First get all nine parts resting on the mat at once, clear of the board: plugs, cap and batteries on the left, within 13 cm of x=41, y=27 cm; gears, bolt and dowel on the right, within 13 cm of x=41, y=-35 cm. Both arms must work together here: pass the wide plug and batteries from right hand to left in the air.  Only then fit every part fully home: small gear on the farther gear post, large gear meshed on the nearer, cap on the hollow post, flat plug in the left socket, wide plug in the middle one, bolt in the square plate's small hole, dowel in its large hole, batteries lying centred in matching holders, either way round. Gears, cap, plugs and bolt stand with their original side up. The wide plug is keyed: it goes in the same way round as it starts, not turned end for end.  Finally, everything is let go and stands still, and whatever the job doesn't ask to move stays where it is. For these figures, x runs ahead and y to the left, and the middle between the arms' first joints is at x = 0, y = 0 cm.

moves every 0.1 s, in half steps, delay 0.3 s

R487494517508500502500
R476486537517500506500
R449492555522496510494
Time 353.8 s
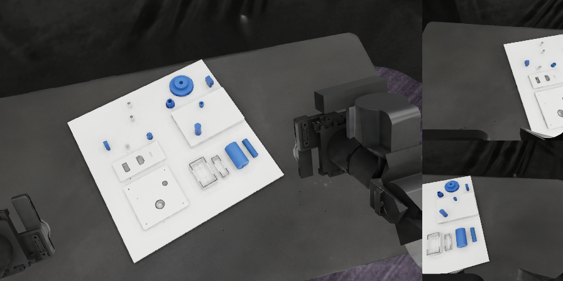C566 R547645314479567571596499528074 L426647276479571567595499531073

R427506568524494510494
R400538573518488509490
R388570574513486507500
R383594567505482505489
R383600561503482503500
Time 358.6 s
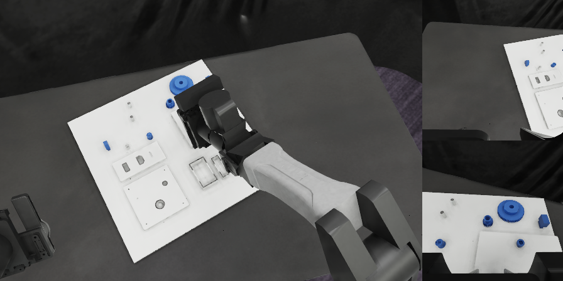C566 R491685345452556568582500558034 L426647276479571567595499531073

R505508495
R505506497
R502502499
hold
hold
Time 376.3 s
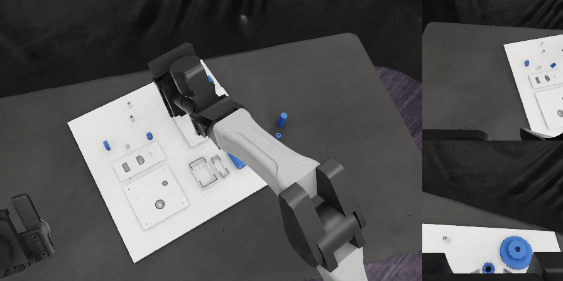C566 R478682363452554569582499557031 L426647276479571567595499531073

R492508490495498497500
R494508492
R496506493
R497504495
hold
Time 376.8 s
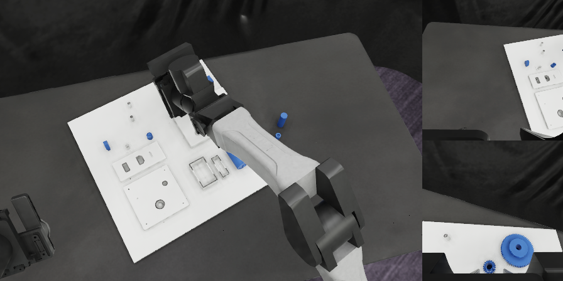C566 R477683362453557567582500558031 L426647276479571567595499531073

hold
R499498504
R499498504
R499498502
R501498502
hold
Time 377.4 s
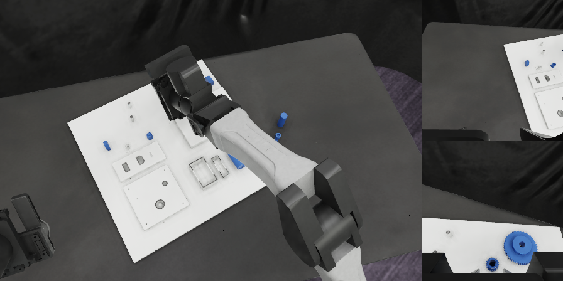C566 R477684362453558566581500558031 L426647276479571567595499531073

R497502510
R493508519
R492516525
R494520523
R500522516
R503520513500500500500
R504518509
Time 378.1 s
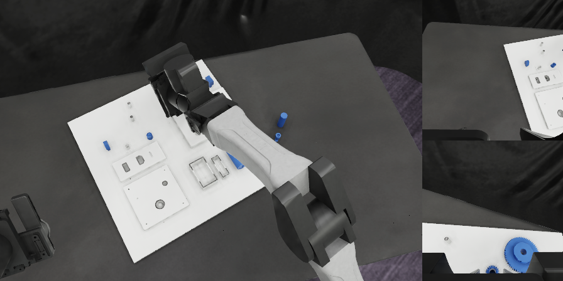C566 R475686365452556567581500558031 L426647276479571567595499531073

R504514509
R504516507
R506516508500502500500
R506512508
R506510508
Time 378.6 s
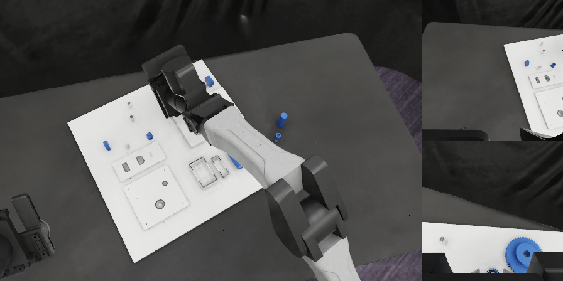C566 R474689365453558566581500558031 L426647276479571567595499531073

R506506508
R506504508
R506504508
R506504508
R506504508
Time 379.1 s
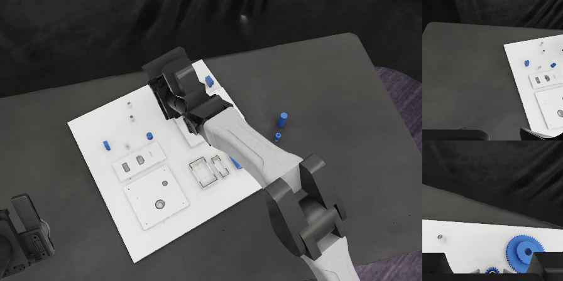C566 R474690365453558566581500558031 L426647276479571567595499531073

R505504505
R504508501
R502508499
R502508499
hold
hold
